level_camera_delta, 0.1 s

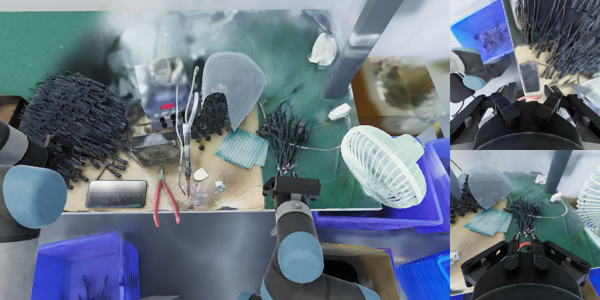R 166 697 245, 12 64 76, 99 -4 -12, 24. L -353 592 197, 17 98 -4, 16 1 99, 85. Camera 748, 0 91 42, 100 0 0

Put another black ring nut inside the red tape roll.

R485495545478466492501 L500500500500500500501
